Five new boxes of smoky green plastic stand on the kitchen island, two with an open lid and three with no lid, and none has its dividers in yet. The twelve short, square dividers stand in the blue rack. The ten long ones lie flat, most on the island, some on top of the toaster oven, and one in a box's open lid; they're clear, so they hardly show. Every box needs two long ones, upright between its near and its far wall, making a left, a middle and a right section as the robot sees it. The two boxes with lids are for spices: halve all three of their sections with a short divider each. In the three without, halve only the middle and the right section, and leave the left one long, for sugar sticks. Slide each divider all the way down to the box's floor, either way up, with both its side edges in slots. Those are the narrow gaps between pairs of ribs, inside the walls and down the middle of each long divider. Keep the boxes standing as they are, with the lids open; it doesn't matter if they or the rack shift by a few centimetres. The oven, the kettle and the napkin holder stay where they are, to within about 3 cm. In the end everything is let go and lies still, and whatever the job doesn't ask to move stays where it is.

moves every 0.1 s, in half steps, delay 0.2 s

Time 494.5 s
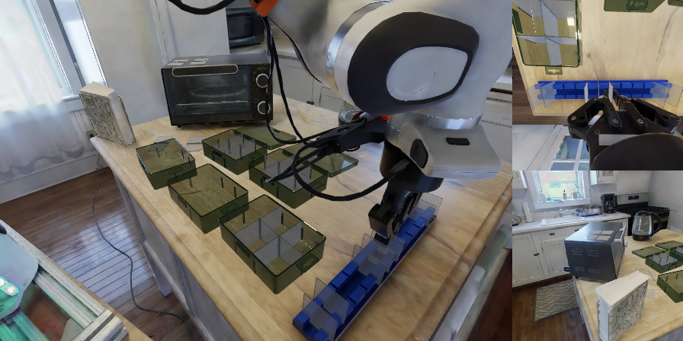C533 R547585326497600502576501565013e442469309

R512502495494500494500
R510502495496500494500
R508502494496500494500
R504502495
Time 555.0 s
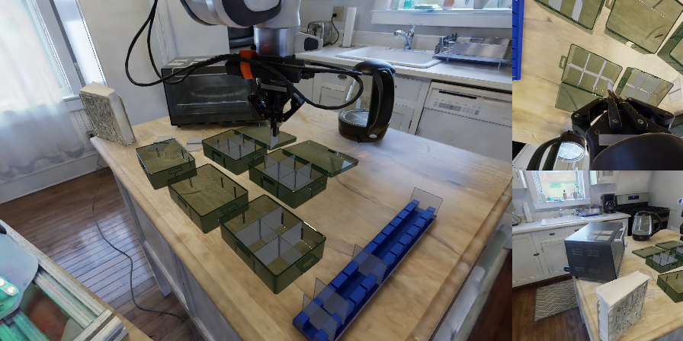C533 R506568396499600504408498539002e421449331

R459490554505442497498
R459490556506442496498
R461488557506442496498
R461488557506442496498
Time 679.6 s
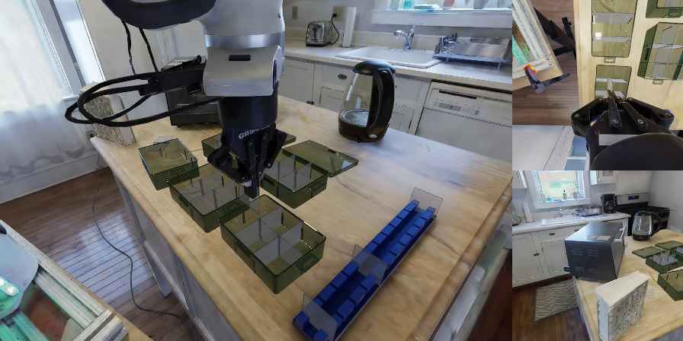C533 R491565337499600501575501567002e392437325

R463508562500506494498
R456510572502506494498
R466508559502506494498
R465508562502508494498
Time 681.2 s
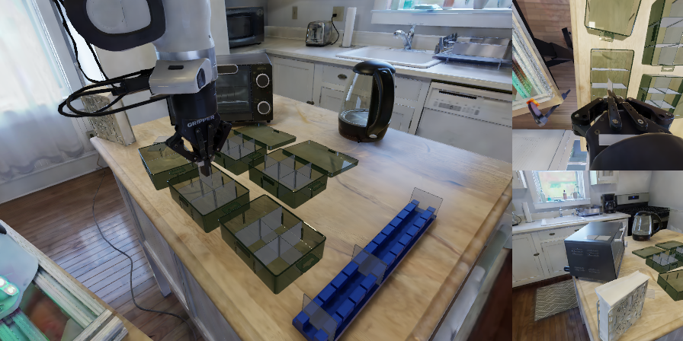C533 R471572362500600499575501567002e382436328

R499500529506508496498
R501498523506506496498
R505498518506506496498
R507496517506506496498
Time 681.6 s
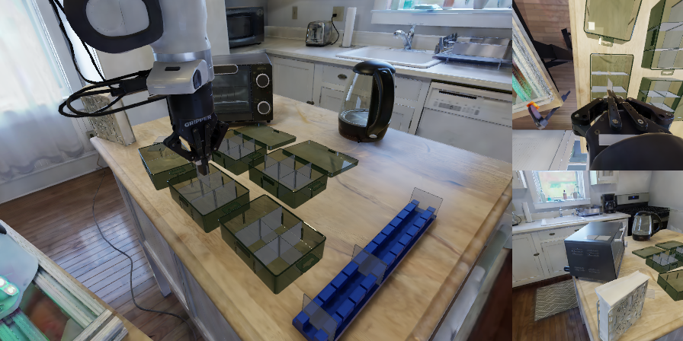C533 R470572364500600499575500566002e382436328

R507496517505506497498
R507496517505506497498
R506496514503506497498
R505498510
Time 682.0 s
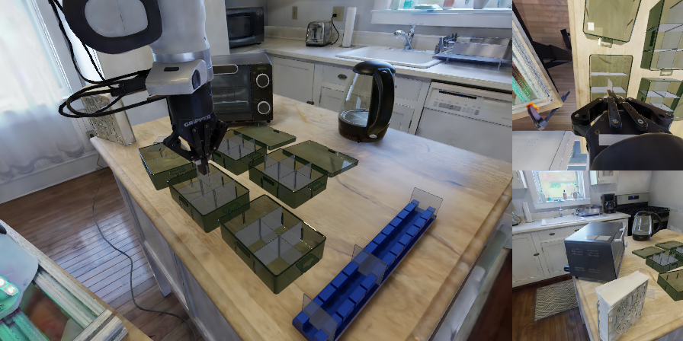C533 R470572364501600500576499566002e382436328

R504500506
R502500501
hold
hold
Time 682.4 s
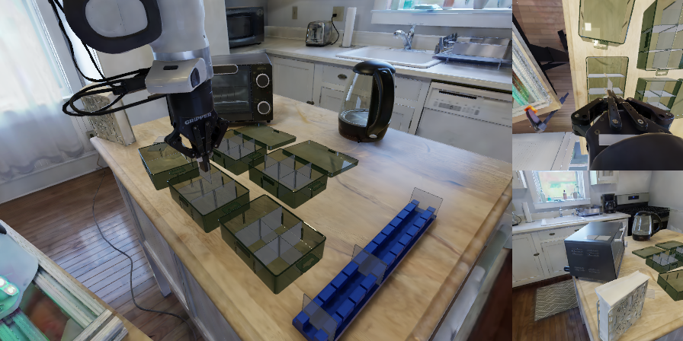C533 R470572366502600501577498564002e381436328

hold
R503504497500498500498
R503506497500496500498
R501506496
R501506496
R501506496
R501506496
R501506498
R501506498
R501506498
R503504499
R502504501
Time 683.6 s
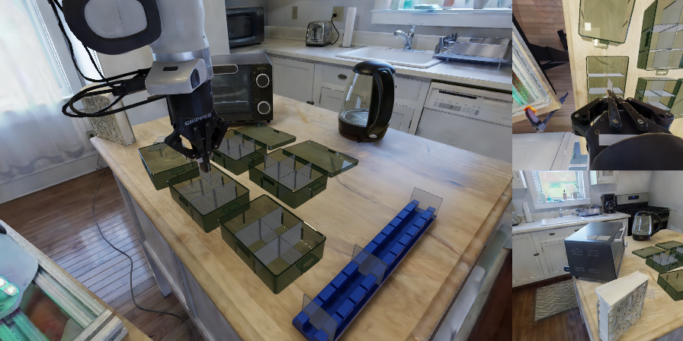C533 R470572365503600501576497565002e382436328

hold
hold
hold
R502500501
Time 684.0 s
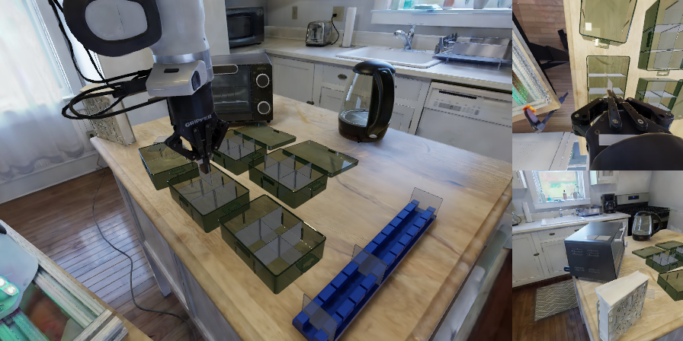C533 R470573365502600501576498565002e382436328

R502502501
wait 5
R503502499
R503504499
R503506499
R503506499
R503506499
R501506498
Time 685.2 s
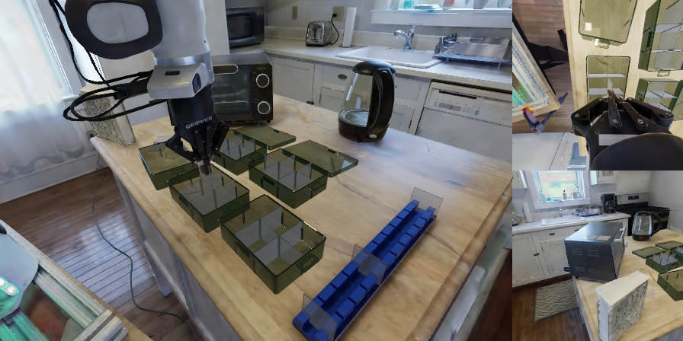C533 R471574366502600501576497565002e383436328

R501506498
R501506498
R501506498
R501506498
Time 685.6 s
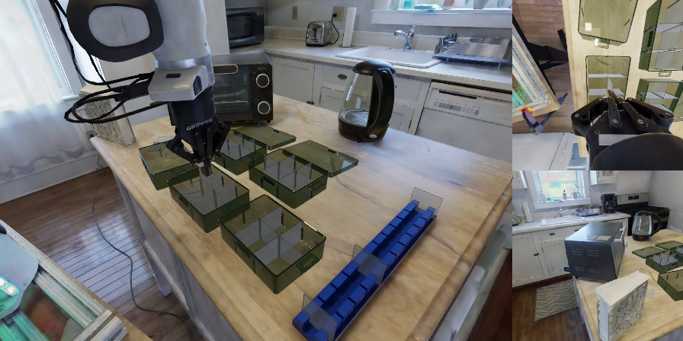C533 R471575366502600501576497565002e384436329

R501506498
R501506498
R501504498
hold
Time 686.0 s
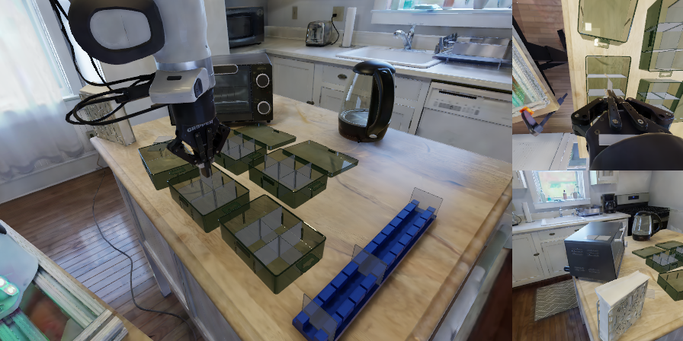C533 R471576366502600501576497565002e385436329

hold
hold
hold
R501502498
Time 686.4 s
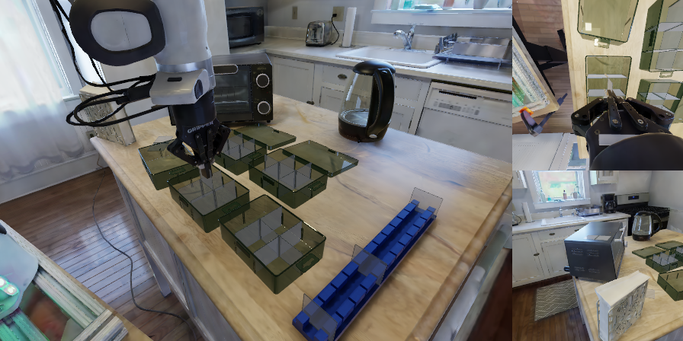C533 R471576366502600501575498566002e385436329

R501504498
R501506498
R499508497
R499510497
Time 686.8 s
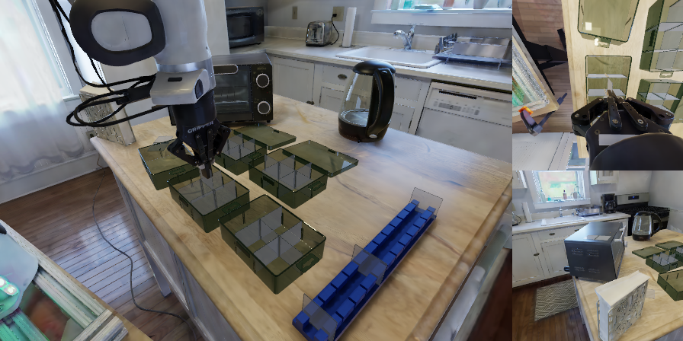C533 R471576366502600501575497566002e386436329

R499510497
R499510497
R499510497
R499510497
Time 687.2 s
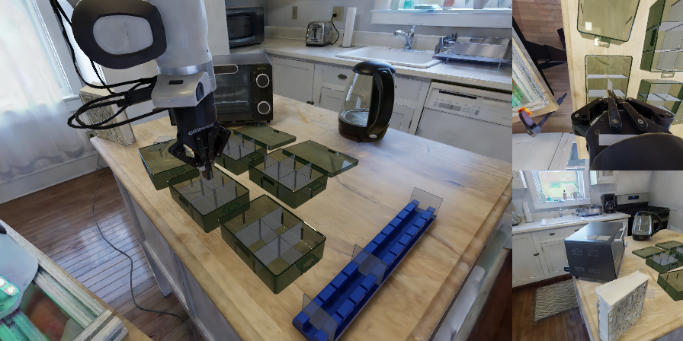C533 R471577366502600501575498566002e387437329

R499512497
R499512497
R497514495
R497514495
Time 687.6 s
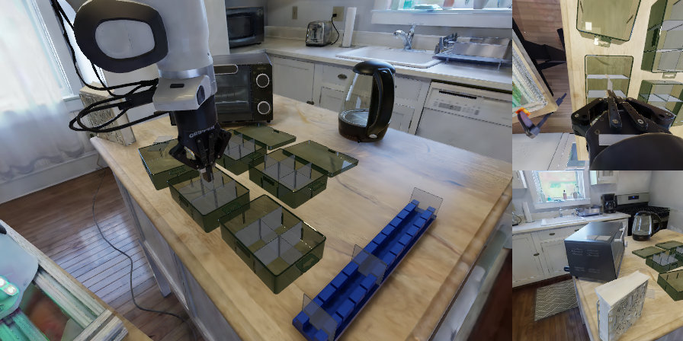C533 R471579366502600501575498566002e388437329

R497514495
R497514495
R497514495
R497512495
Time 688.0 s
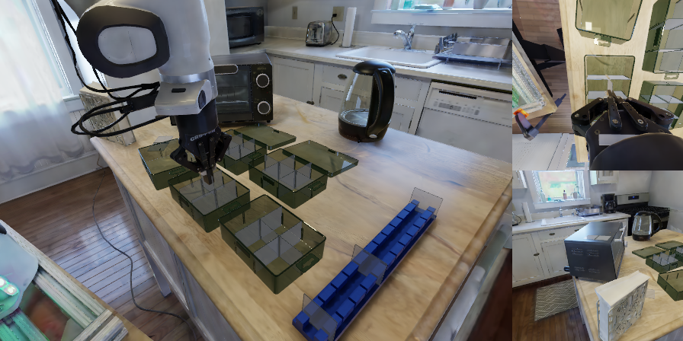C533 R471580366502600501575498566002e390437330

R497512495
R497512495
R496510494
R496508492
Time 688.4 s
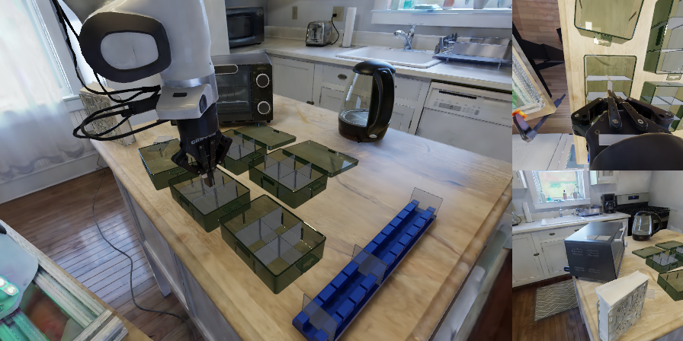C533 R471582366502600501575498566002e391437330

R496506492
R496502492
R496502492
R496500492
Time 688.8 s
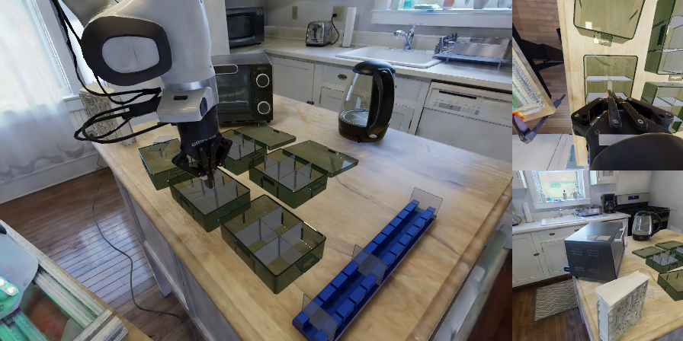C533 R471583366502600501575498566002e392437330

R496500492
R497500495
R497500497
hold
hold
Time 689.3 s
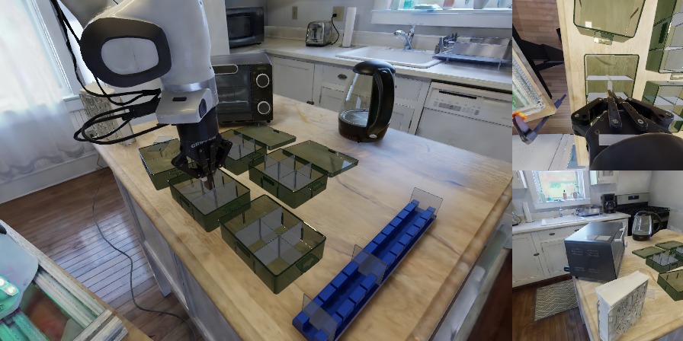C533 R471583365502600501576498565002e392437330

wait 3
R499500502
R499504502
R500510500
R500514500
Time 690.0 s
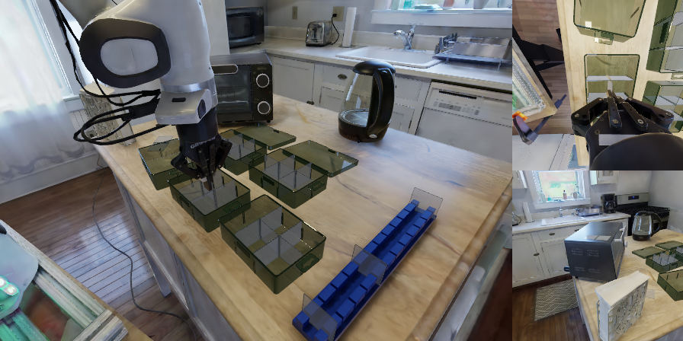C533 R471583365502600501576498565002e392437330

R500518500
R499520502
R501520503
R501520503
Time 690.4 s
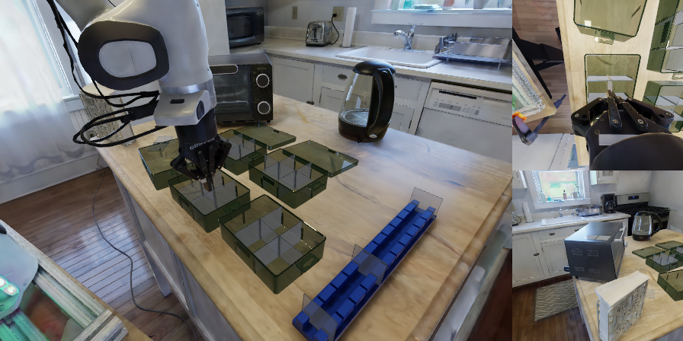C533 R471584365503600501576497565002e393438331

R501516503501500503520
R501514503501500503520
R503512503501500503518
R503510503501500503509
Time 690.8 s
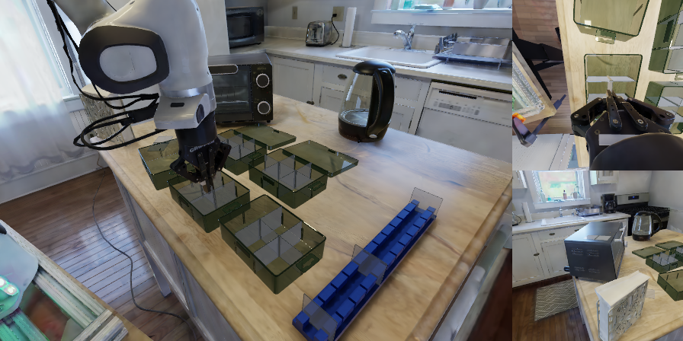C533 R470585365503600501576497565013e394438331

R503508503
R503506503
R505502504
R505500504
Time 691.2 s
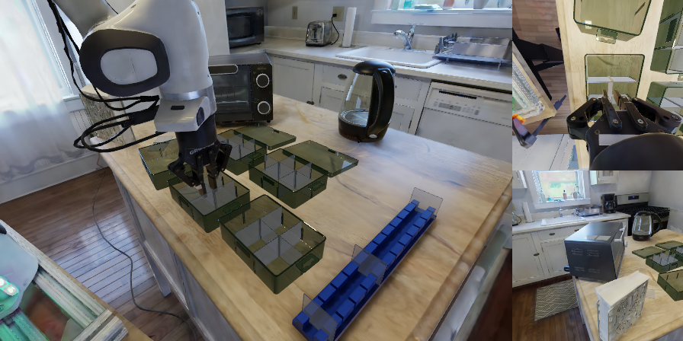C533 R470587365502600501576498565022e395438331

R505498504
R503498503
hold
R499488502
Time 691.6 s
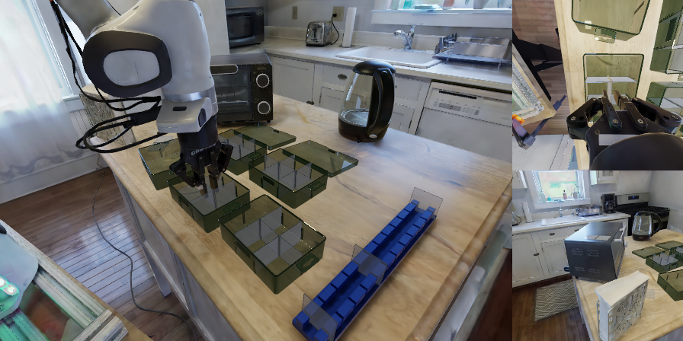C533 R471587365502600501576497565022e395438331

R498478499
R499448497
R496420492
R508412469
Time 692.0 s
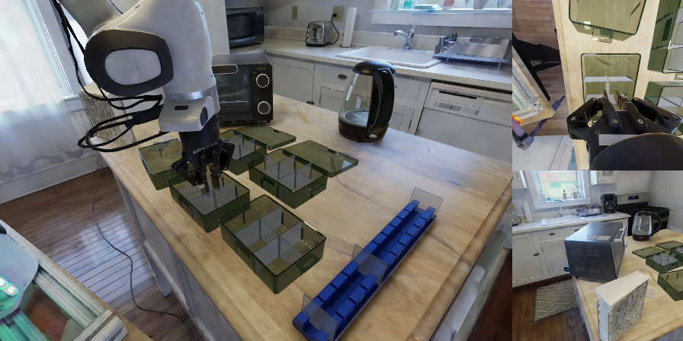C533 R472586366502600502576497565022e394438331

R520412445
R513436445
R519462435
R525482428
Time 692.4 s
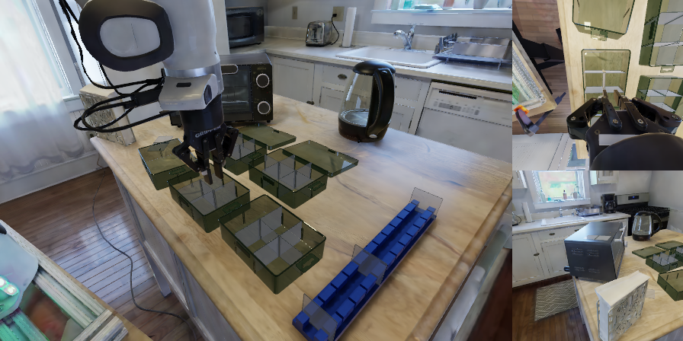C533 R476575362503600502576497565022e388437329

R532492420
R540494414
R545498414496498505500
R547502414496498505500
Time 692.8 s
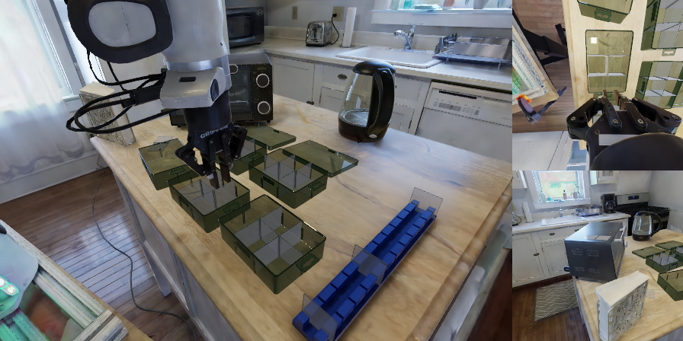C533 R481573351504600503576496565022e388437327

R548504415494498504500
R549504413494496504500
R549504413494496506500
R550504411494496506500
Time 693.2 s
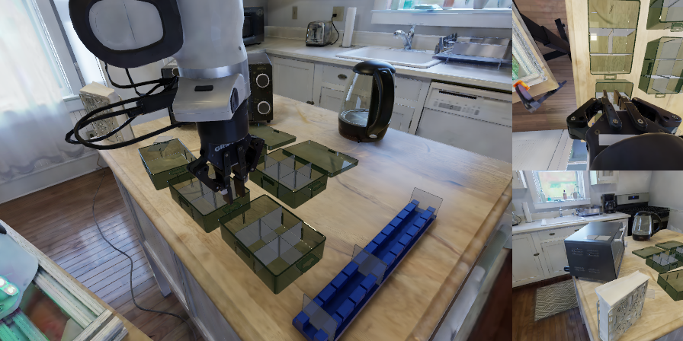C533 R488573339504600503576496564022e392437325

R550504411494498506500
R550504411496498505500
R550504411496496505500
R550504411496496505500
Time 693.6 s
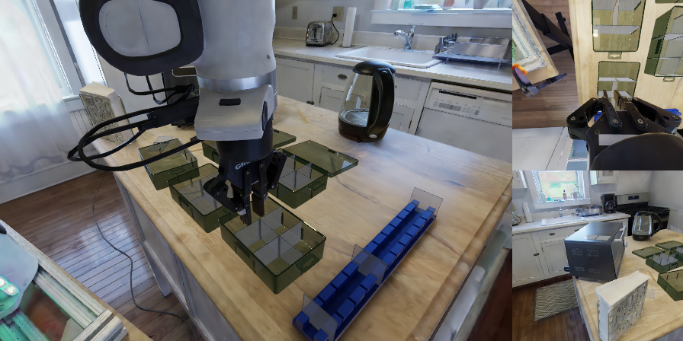C533 R496573327503600502576496564022e399439323

R549502413496496505500
R550502415496498507500
R549502419496498507500
R545504424496498505500
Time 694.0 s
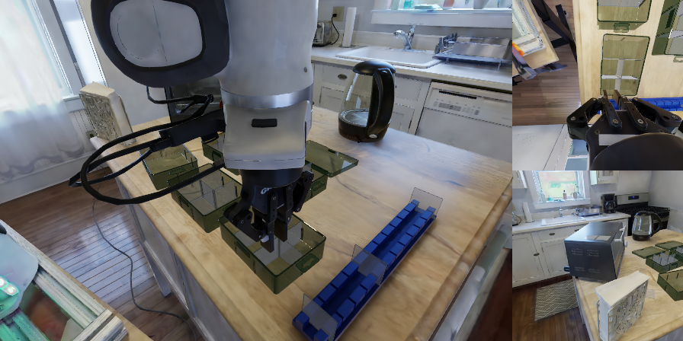C533 R504574314503600502576497565022e405441321

R537504438496498505500
R529504448496498505500
R522502459498498506500
R518500464498498506500
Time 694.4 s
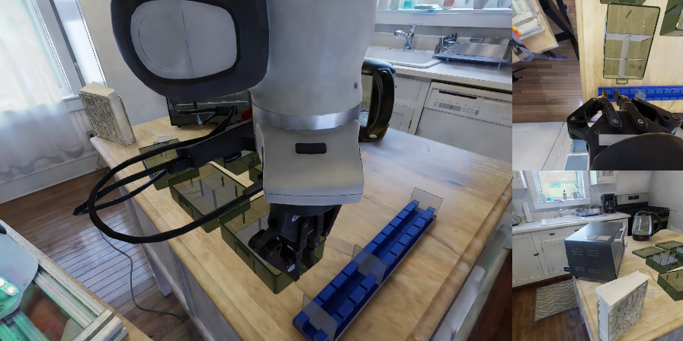C533 R510575304502600501576498565022e411443319

R514498469
R513498473
R510498476
R507498477
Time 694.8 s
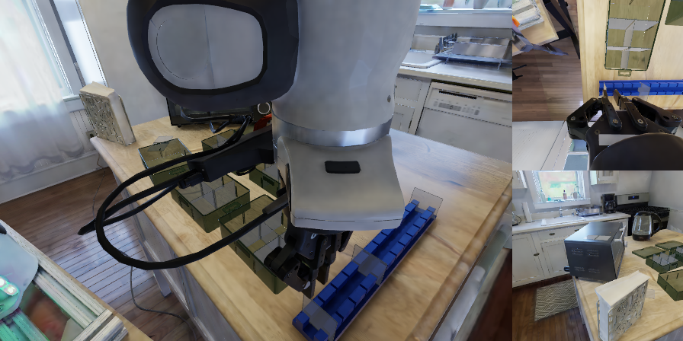C533 R513575300502600500576499565022e414445318

R507498479
R507498479
R503496484
R501496490
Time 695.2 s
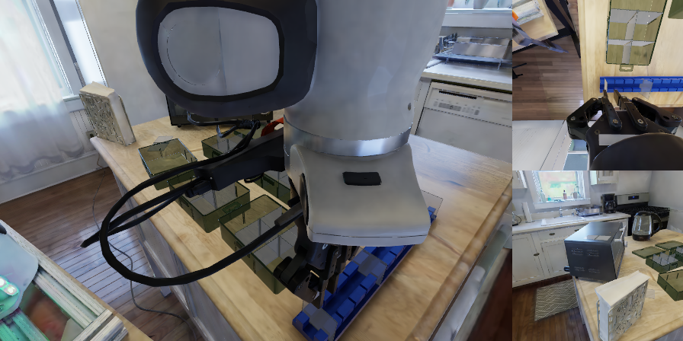C533 R515576297501600500576499565022e416446317

R498496493
R495494496
R495494496
R495494496
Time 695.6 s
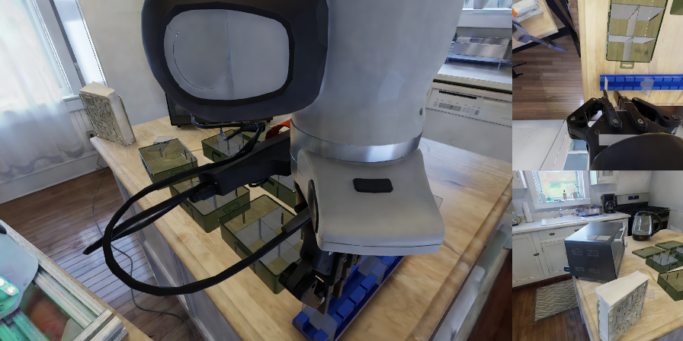C533 R516576296501600500576499565022e417446317

R497494497
R498496499
hold
hold
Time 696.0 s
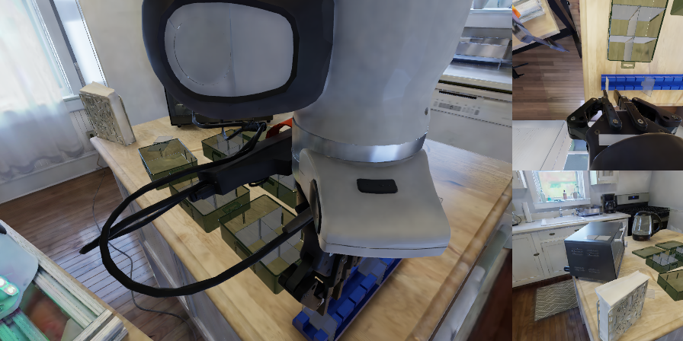C533 R515575296500600500576500565022e417446317

hold
hold
R500510500
R500522500
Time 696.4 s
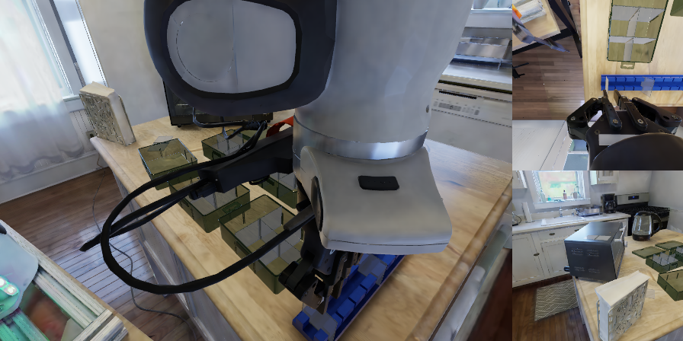C533 R515575296500600500575500566022e417446317

R500534500
R500540500
R504538499
R507530498
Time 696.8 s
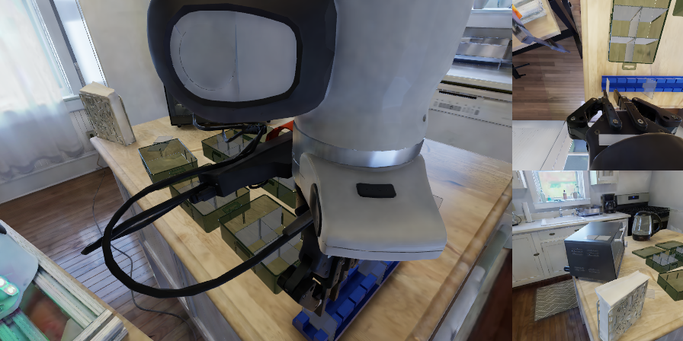C533 R514578296498600500575501566022e418447317

R508524501
R508522501
R508522501500502494500
R508524501
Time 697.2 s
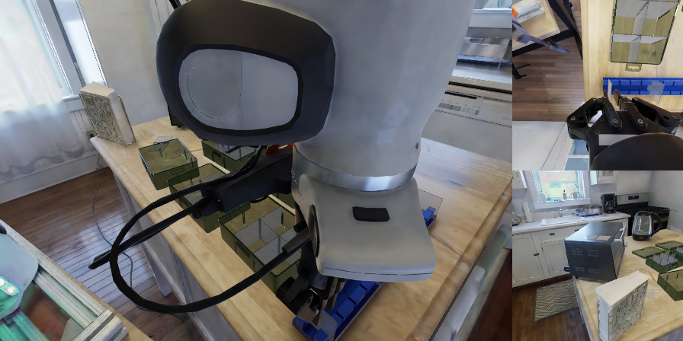C533 R514581296497600500575502566022e421448317

R508524501
R506520502499500496492
R506514502499500496492
R506508502499500496495
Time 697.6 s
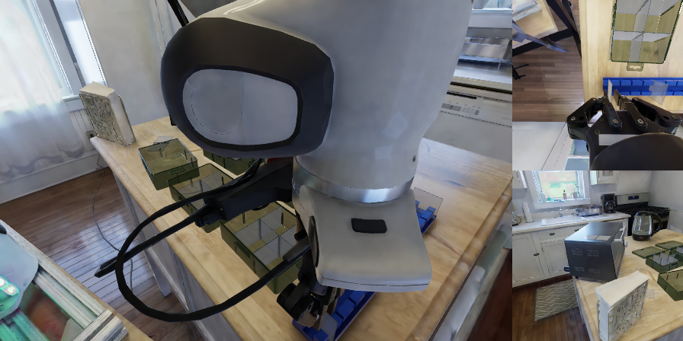C533 R514584296498600500576502565019e422449317

R508504501
R508504501
R504504501
R501504503
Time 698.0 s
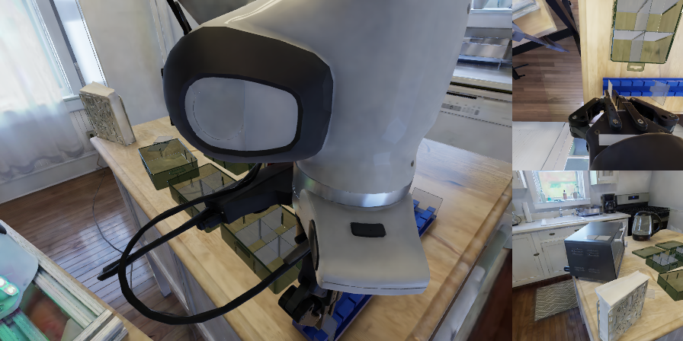C533 R515584296498600500576501565014e422449317

R499504504
R497502503
R497500503
R497500503501500498486
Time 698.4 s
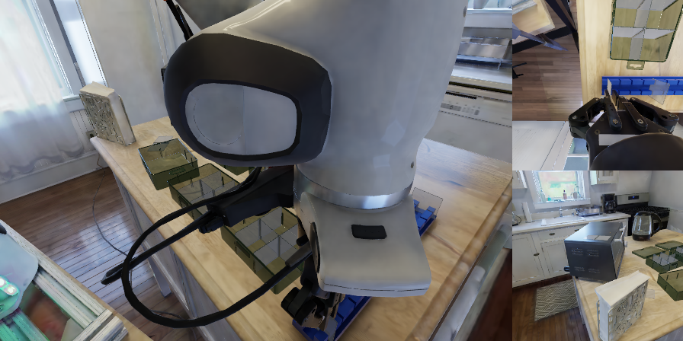C533 R516585296499600499576501565014e423450317

R497498501501500498486
R497498501500500500489
R497496501
R497496501
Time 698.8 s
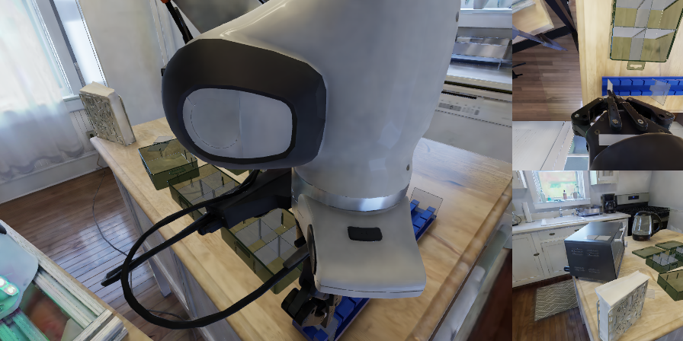C533 R516585296500600499576500565002e423450317

R497496501
R497496501
R497496501
R497496501
R497496501
R497496501
R497496501
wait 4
R499488497
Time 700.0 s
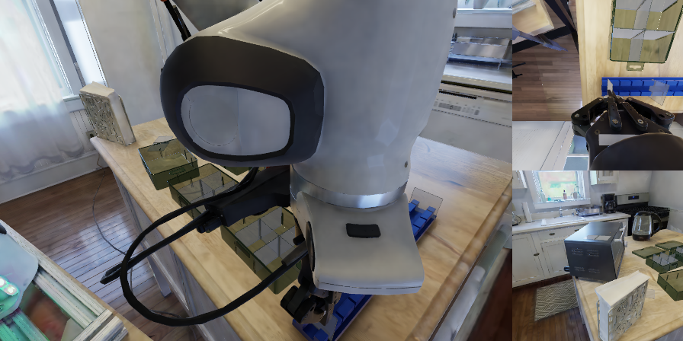C533 R515585296500600500576500565002e422449317

R499476497
R501444498
R501416496
R501392496
R502378494
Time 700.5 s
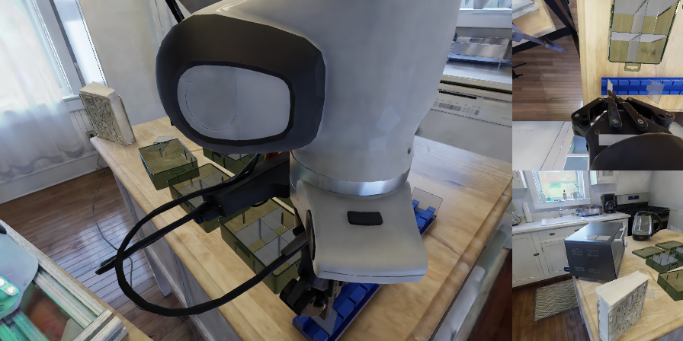C533 R515580297500600500576500566002e418447317

R491390508
R483410522
R469452545
R458486564
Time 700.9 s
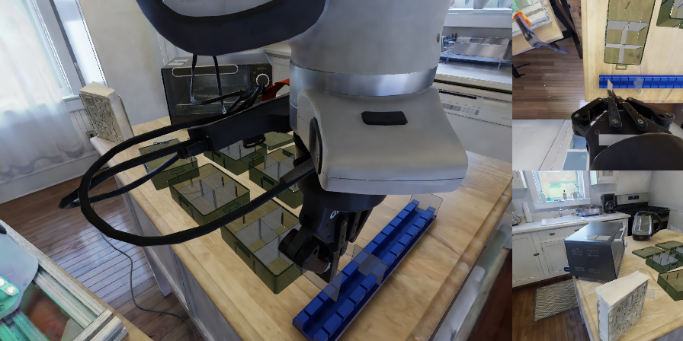C533 R514562299500600501575499566002e410443318

R450510572497502501498
R446522575
R447522573
R451522573496502494498
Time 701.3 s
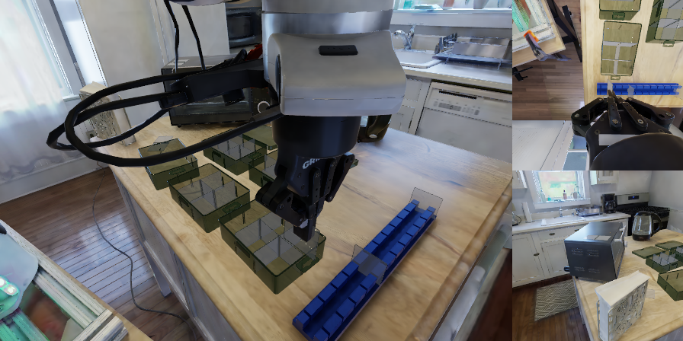C533 R508560310498600502575500566002e403440320

R467516550496502494498
R467516550496502492498
R466516554498504493498
R461518563498504493498
